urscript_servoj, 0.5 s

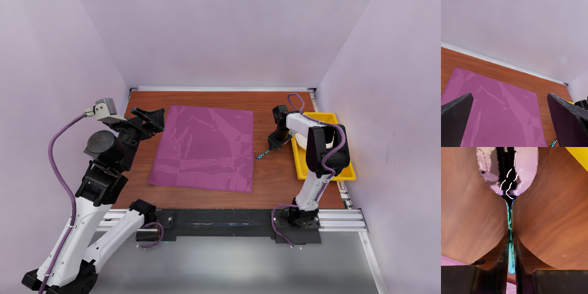R joints 7 110 71 -46 9 61, 344 -259 15, 10 -14 -98, -82 -57 0, 5. L joints -23 37 53 -15 -18 -29, 265 233 382, 100 -9 1, -8 -87 49, 87. Camera -110 11 853, 48 -1 -88, 0 -100 0
servoj([0.1166, 1.9161, 1.2417, -0.7970, 0.1579, 1.0685]) # right
rq_move(241) # right
servoj([-0.4024, 0.6402, 0.9210, -0.2641, -0.3063, -0.5032]) # left
rq_move(2) # left

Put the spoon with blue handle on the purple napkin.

servoj([0.2777, 1.9304, 1.4357, -0.9643, 0.1505, 0.9854]) # right
rq_move(255) # right
